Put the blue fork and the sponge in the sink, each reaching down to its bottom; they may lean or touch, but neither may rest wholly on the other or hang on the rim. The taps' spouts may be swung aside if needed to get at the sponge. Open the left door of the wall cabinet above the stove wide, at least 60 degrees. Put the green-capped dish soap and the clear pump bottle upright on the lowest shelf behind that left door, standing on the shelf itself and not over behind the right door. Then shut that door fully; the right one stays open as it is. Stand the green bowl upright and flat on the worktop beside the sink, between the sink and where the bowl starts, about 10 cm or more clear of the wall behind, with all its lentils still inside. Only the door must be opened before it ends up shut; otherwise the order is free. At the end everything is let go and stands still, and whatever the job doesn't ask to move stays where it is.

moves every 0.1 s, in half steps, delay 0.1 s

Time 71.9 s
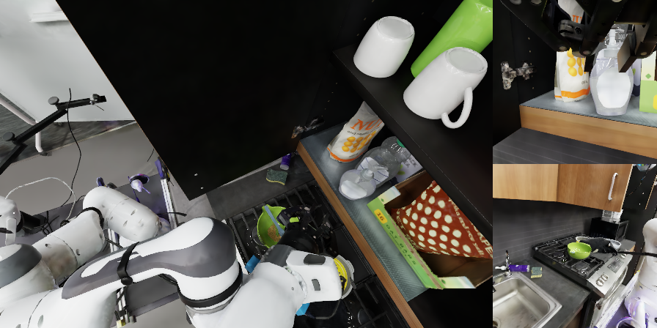C563 R542638288553552567423495564031e392635244

R401524498494492501493
R395518501491494505493
R386516501488496507495
R405516502489498509500
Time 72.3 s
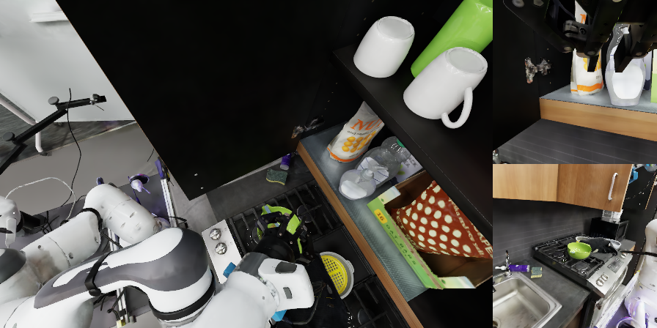C563 R528639286550553569422494562024e381639243

R404510505486502512500
R404504508484504516500
R396500510481506520500
R415504508485506518500
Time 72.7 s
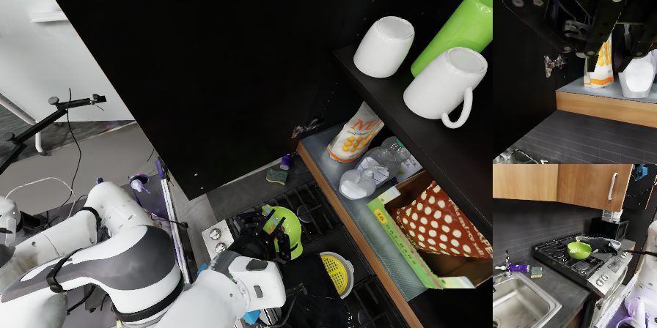C563 R516637285548557566422493562025e372640246

R414500506483508519492
R412500506480510522492
R403492506478512526494
R422494504479510521500
